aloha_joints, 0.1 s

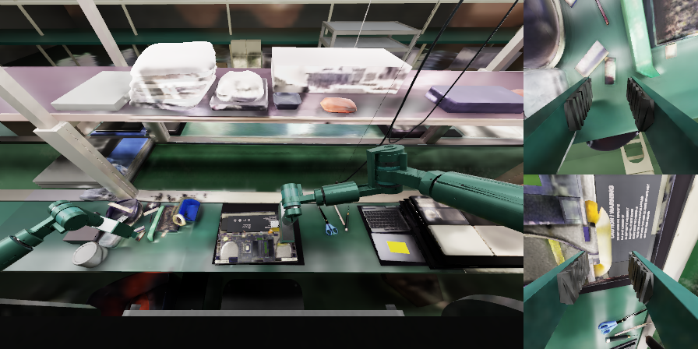R joints -33 90 -5 -70 45 75 5, 377 -90 68, 26 1 -97, 97 0 26, 44. L joints 93 47 -78 -98 -40 77 -14, 345 593 72, 12 -3 -99, -26 -97 0, 38. Torso joints 14. Base. Camera 60 1 821, 64 0 -77, 0 -100 0
[1.619, 0.823, -1.366, -1.707, -0.700, 1.352, -0.250, 0.47, -0.569, 1.579, -0.093, -1.221, 0.778, 1.306, 0.089, 0.55, 0.014, 0.000, 0.000, 0.000]

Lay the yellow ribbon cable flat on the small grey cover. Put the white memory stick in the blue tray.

[1.612, 0.844, -1.347, -1.656, -0.683, 1.311, -0.222, 0.40, -0.591, 1.608, -0.126, -1.221, 0.710, 1.305, 0.138, 0.22, 0.014, 0.000, 0.000, 0.000]
